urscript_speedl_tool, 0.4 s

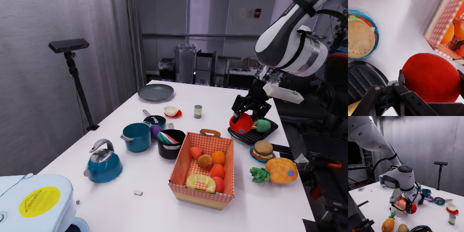R 257 376 580, -32 95 -7, -92 -33 -21, 69. Camera 525, 0 51 86, 100 0 0

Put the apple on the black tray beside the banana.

speedl(in_tool([-0.062, -0.095, 0.017, 0.10, -0.09, 0.19]), a=5)
rq_move(172)
